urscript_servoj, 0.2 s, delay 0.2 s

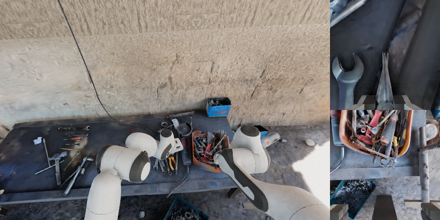R joints 0 -39 1 -159 0 119 45, 322 -300 307, -2 -1 -100, 1 -100 1, 78. L joints -19 42 -8 -111 6 156 -1, 544 11 16, 2 -7 -100, 26 -96 7, 17. Camera -45 29 1133, 68 0 -73, -4 -100 -3
servoj([0.0079, -0.6794, 0.0134, -2.7833, -0.0004, 2.0853, 0.7918]) # right
rq_move(0) # right
servoj([-0.3381, 0.7323, -0.1415, -1.9425, 0.1064, 2.7171, -0.0245]) # left
rq_move(200) # left

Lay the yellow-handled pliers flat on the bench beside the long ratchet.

servoj([-0.6645, 0.6109, 0.1741, -2.1153, 0.3028, 2.9559, -0.3077]) # left
rq_move(255) # left
